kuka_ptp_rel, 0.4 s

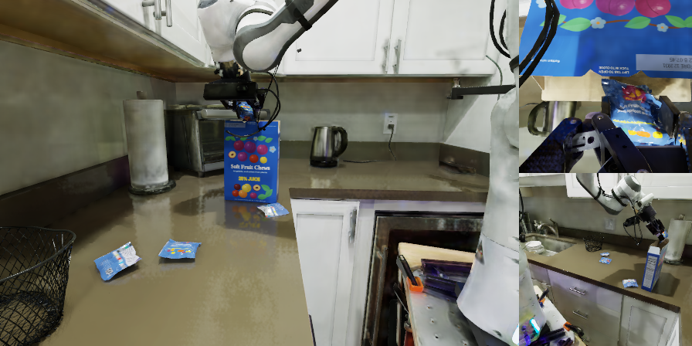R joints -3 8 -9 -110 -51 122 98, 599 -270 271, 8 -70 -71, 99 13 -2, 51. Camera 239 533 289, 36 -91 -23, -93 -37 1

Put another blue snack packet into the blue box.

PTP_REL {A1 0.01, A2 0.80, A3 -0.01, A4 -0.40, A5 -0.28, A6 0.53, A7 0.81}
GRIP(11.0)
